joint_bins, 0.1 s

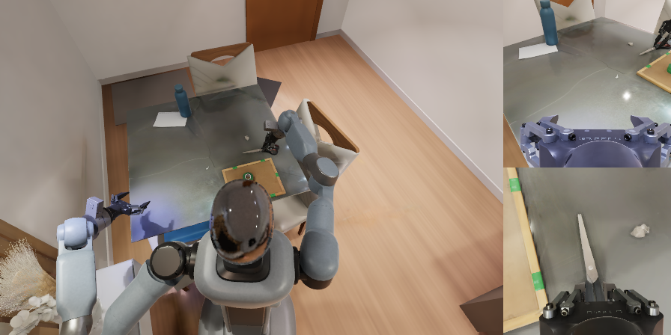R joints 18 79 -48 30 7 -8 -68, 713 -56 16, 13 35 -93, 98 6 17, 26. L joints 131 -52 -111 -122 -51 36 50, 298 459 202, 75 -28 -60, -36 -93 -2, 103. Camera -192 -31 1198, 55 3 -83, 4 -100 0

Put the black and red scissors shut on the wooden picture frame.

130 126 128 133 128 125 126 0 128 128 128 128 128 128 128 255
